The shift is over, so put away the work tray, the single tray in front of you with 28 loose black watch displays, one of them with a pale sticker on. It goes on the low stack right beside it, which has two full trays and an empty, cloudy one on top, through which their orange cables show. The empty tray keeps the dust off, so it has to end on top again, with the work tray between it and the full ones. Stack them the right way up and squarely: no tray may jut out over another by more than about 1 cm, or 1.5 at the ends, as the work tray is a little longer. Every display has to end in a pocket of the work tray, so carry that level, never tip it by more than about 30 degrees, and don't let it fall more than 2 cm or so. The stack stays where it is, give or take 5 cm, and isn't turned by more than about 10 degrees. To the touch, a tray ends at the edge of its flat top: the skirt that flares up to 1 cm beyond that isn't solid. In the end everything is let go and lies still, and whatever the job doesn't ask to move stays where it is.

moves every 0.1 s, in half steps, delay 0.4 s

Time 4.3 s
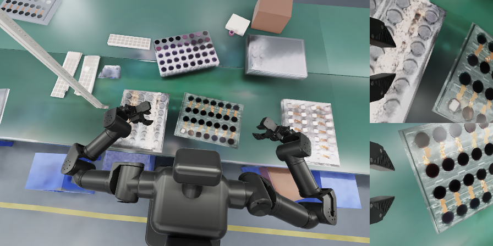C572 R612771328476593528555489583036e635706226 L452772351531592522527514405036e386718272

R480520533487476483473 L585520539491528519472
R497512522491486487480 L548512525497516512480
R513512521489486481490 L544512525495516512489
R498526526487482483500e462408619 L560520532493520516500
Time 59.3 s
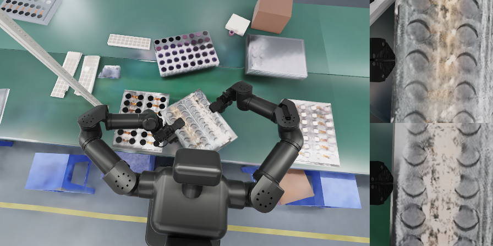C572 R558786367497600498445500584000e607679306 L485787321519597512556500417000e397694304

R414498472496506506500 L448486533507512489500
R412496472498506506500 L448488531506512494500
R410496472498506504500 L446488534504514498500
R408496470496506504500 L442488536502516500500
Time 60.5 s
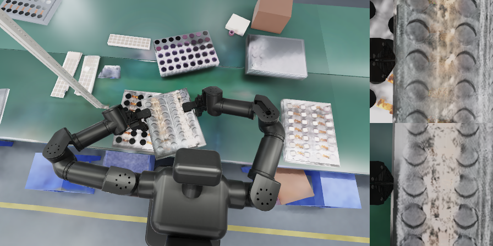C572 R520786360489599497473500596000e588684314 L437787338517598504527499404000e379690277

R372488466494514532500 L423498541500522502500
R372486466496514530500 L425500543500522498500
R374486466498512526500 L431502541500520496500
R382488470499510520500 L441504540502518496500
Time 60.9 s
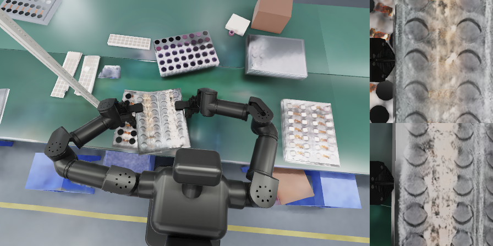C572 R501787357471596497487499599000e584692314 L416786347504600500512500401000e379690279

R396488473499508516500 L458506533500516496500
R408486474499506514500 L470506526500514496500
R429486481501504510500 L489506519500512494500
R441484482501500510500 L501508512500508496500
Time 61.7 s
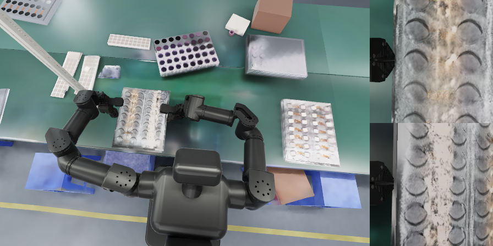C572 R474790352457590503506500600000e572705313 L389788359504600500494500400000e381692283

R468478494503496508500 L526500502500504496500
R467478492503496508500 L526500502500506494500
R467478492503496508500 L526498502500506494500
R469478490501496508500 L528498500500504496500
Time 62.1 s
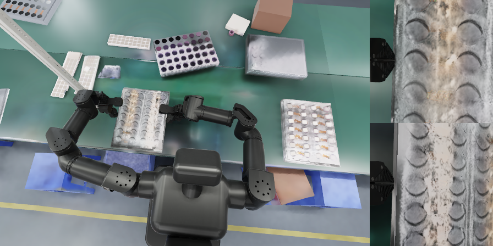C572 R474790352457590503507500600000e571705313 L389789360503600500494500400000e381692283

R469478490501496508500 L528500500500504496500
R469478492501496508500 L528498502500506494500
R469478492501496508500 L528498502500506494500
R469478492503496508500 L528498502500504494500
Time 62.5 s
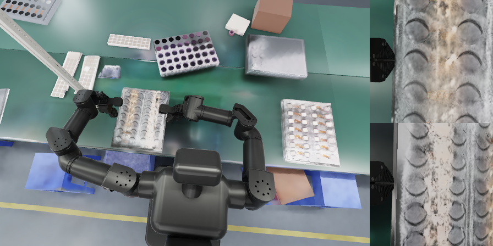C572 R474790352457590503507500600000e571705313 L389789360503600500494500400000e381692284

R469478492503496508500 L528498502500504494500
R469478492501496508500 L528498502500504494500
R469478492501496508500 L528498502500504494500
R470478494501496508500 L526498502502504494500
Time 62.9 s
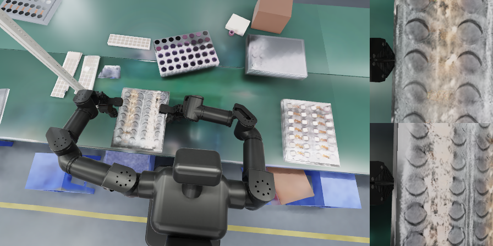C572 R474790352457590503507500600000e571705313 L389789360503600500494500400000e381692284

R470478494502496506500 L526498502502504496500
R470478494502496506500 L526498502500504496500
R470478494503496508500 L526500502500506496500
R470478494503496508500 L526498502500506494500
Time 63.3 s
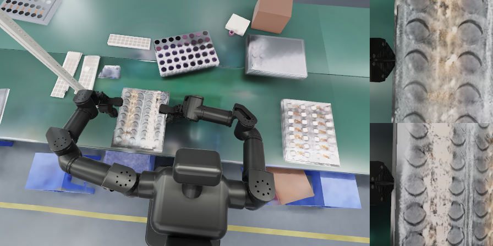C572 R474790351456590503507500600000e571705313 L389789360504600500494500400000e381692284

R470478494503496508500 L526498502500506494500
R469478492501496508500 L526500502500504496500
R469478492501496508500 L526500502500504496500
R469478492501496508500 L526498502500504494500
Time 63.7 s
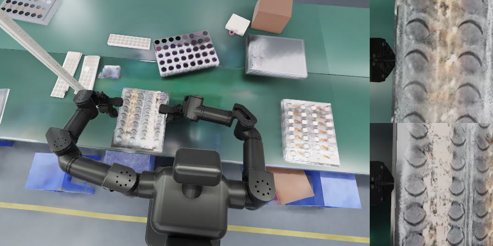C572 R474790352457590503507500600000e571705313 L389789359503600500494500400000e381692283

R470478494503496508500 L526498502500506494500
R470478494503496508500 L526498502500506494500
R470480494503496508500 L526500502500504496500
R469480492501496508500 L526500502500504496500
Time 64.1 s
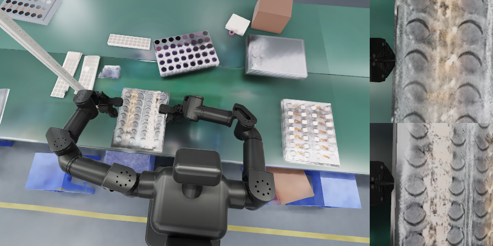C572 R473790352457590503507500600000e571705313 L389789360503600500494500400000e381692283

R471480492500496506500 L528498502500504496500
R471480492500496506500 L528498502500506494500
R469478492503496508500 L526498502502506494500
R469478492503496508500 L526498502502504496500
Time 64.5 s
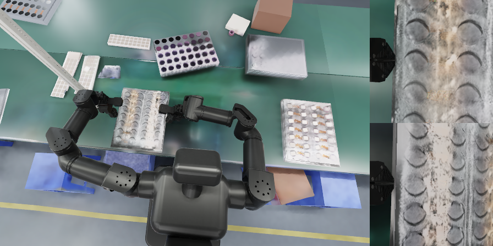C572 R473790352457590503507500600000e571705313 L389789360503600499494500400000e381692284

R469478492501496508500 L526498502500504496500
R469478492501496508500 L528498502500506494500
R469478492501496508500 L526498502500506494500
R469478492503496508500 L526498502500504494500
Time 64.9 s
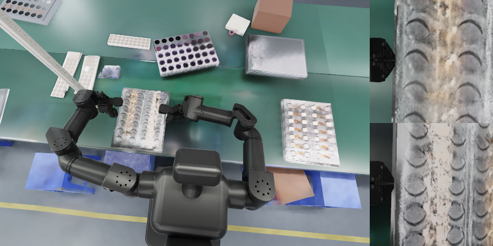C572 R473790352457590503507500600000e571705313 L389789360503600500494500400000e381692284

R469478492503496508500 L526500502500504496500
R469478492501496508500 L528500502500504496500
R471480492500496506500 L528498502500504494500
R472480494500496506500 L528498502500506494500
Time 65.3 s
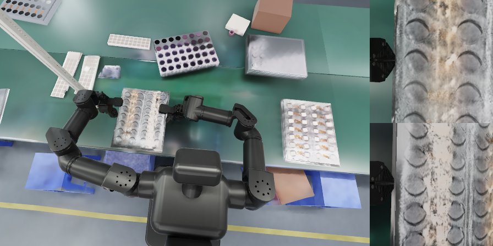C572 R473790352457590503507500600000e571705313 L389789359504600500494500400000e381692283

R469478492503496508500 L526498502500506494500
R472478494503496508500 L528498504502504494500
R471480492501496508500 L528498502502504496500
R471480492501496508500 L528498502500504496500
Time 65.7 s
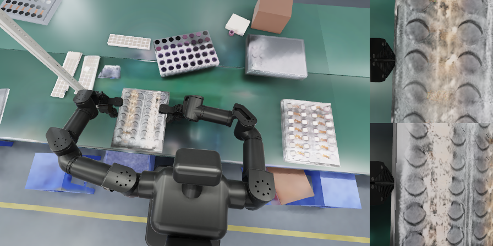C572 R473790352457590503507500600000e571705313 L389789359503600499494500400000e381692283

R470480494503496508500 L526498502500506494500
R469478492503496508500 L526498504500506494500
R469478492501496508500 L526498502500504496500
R469480492500496506500 L526498502500504496500
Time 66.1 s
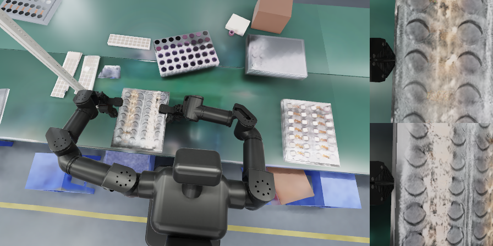C572 R474790352457590503507500600000e571705313 L389789359503600500494500400000e381692283

R469480492500496506500 L526498502500504494500
R469478492503496508500 L526498502500506494500
R469482490503496508500 L526506502502506494500
R467488488500496506500 L524512502502504496500
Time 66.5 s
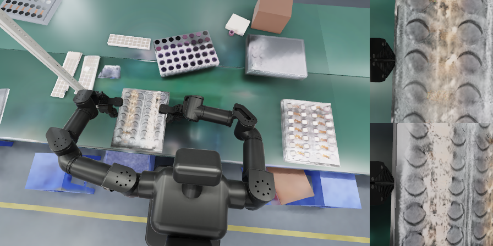C572 R474790352457590503507500600000e571705313 L389789359503600499494500400000e381692284

R467492486500496506500 L524514500
R469494486500496506500 L524514500500504496500
R473496486500496506500 L524512500500504496500
R477496487500496506500 L520510501498504496500
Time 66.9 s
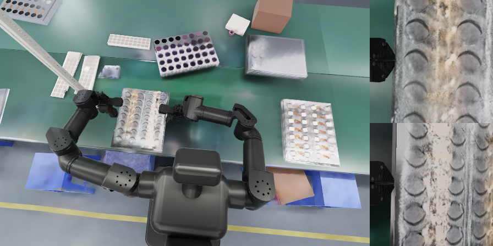C572 R473790352457590503507500600000e571706313 L389790360504600500494500400000e382692284

R477494489500496506500 L520506501498504496500
R479492491500496504500 L522502501500504496500
R479490491 L522502501500504496500
R479490491 L522502501500504496500
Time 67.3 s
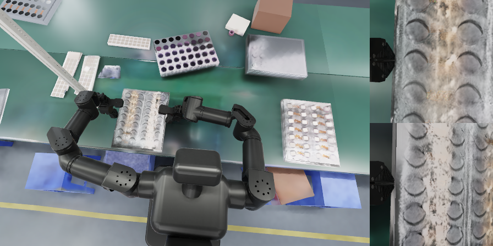C572 R473792351457590503507500600000e570706313 L388792360503600500494500400000e382693284

R479490491502496504500 L522502499500504496500
R479490491502496504500 L522502499500504496500
R479490491502496504500 L522502501500504496500
R479490491 L522502501500504496500
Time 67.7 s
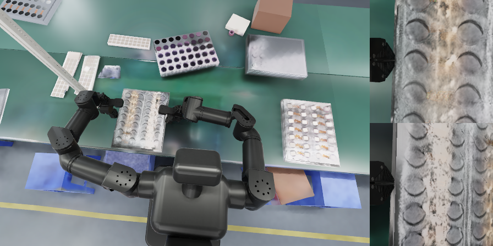C572 R473792351457590503507500600000e570707312 L388792360503600500494500400000e382693285

R479490491 L522502499500504496500
R485492491 L516502499
R491496493500498502500 L510504499500502498500
R498498494 L502504500
R504500496500500500500 L494504498
R510498495 L490500499
R516498495 L484498499
R518482497 L484482501
R516466499 L482468501
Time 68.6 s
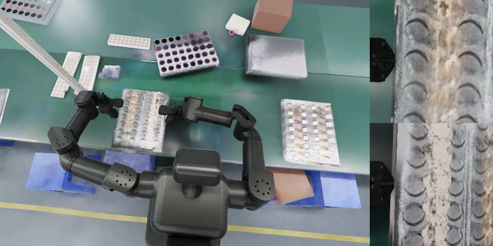C572 R473792351456590503506500600000e572707312 L388792360504600500493500400000e382693285

R510438503502500500527 L484444505502498502527
R510424503502500500527 L486428505502498502527
R506414504502500502540 L495418508502500500540
R506414504502500500535 L494418506502500500536
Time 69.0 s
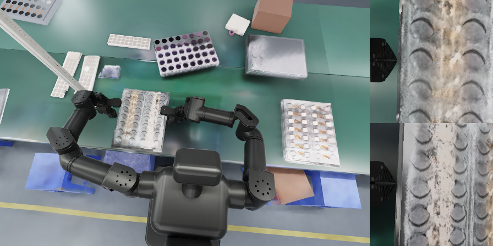C572 R476789350456590502506501600000e574705313 L386789359504600499493499400000e382692284

R502426506502500500540 L496432506504500500540
R500438506502500500539 L496444506502500500540
R502460502502500500540 L498462504500500500540
R500470502502498500540 L498472504502500502540
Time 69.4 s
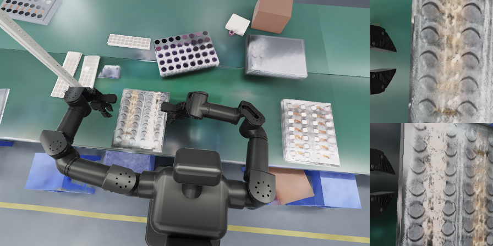C572 R478774349457590502507501600042e577699314 L383774359504600498493499400041e380689281

R502486500502498500528 L498486502502500502529
R502494502502500500516 L500494502502500500517
R502498500500500500505 L500498500500500500506
hold
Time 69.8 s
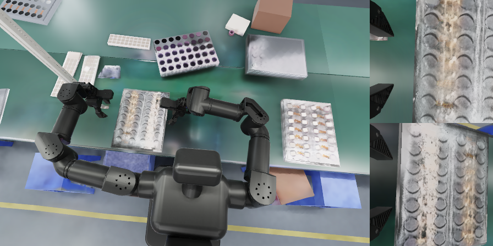C572 R478766350456590502506501600093e578694315 L383766360504600499493499400091e379688279

L500500502
hold
hold
hold
